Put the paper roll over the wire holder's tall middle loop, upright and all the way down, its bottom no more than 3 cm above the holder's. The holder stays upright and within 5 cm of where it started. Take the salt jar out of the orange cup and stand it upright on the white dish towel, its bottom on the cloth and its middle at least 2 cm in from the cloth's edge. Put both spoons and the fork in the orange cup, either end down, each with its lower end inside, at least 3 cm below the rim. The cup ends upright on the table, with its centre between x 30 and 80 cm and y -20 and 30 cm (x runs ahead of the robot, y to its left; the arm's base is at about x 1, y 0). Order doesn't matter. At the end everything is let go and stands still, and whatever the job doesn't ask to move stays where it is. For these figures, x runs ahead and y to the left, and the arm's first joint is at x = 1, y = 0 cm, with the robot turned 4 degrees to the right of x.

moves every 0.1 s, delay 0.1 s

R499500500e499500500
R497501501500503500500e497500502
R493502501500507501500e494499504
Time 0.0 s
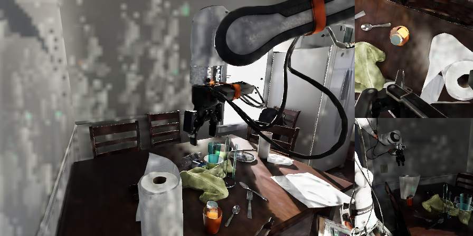C513 R521554374502600508428508431088e630475324

R489504502500511501500e490499507
R483505503500515501500e485499510
R477506503500519501500e480499514
R471507504500522502500e475499517
R467507505500525502500e471499520
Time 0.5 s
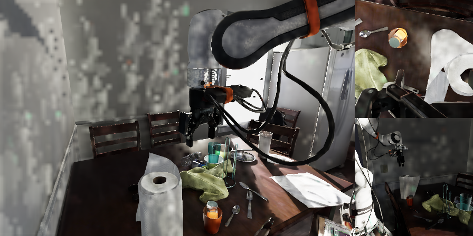C513 R518557374502600508416506446088e627475326

R464508507500527502500e468500522
R462509507500529501500e465501523
R460511507500531501500e463502525
R459512508500532501500e462504526
R458514509500533502500e462505526
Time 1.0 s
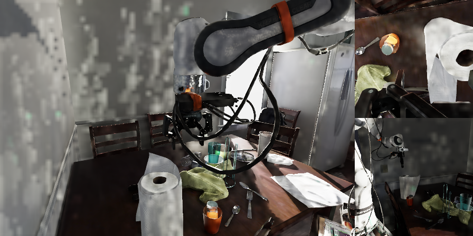C513 R506562375502600506401503483088e617475333

R458514509499534502500e463507527
R459515508499534502500e463508526
R460515507499533502500e464510526
R461516506499533502500e465511525
R462516506498531501500e466512524
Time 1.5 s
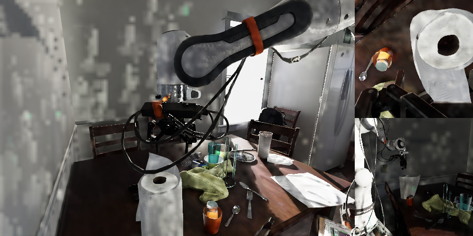C513 R495568377501600504402500521088e608477340

R464515505498530501500e468512523
R466514506498528501500e470512522
R469512507499525501500e474512520
R472510506499522501500e477511518
R476508505499519501500e480510516
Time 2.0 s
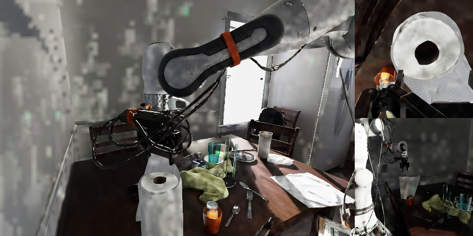C513 R486574377501600501415500553088e600480345

R480505505499515501500e484509513
R484503505499510501500e488507510
R488500505500506501500e491505508
R490498504500504501500
R492497503
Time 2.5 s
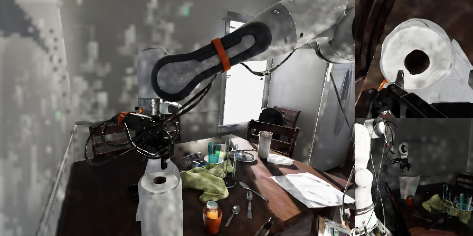C513 R483576377500600500422500563088e596482348

R493497503
R493497503
R494498503
R496499502
R498500501
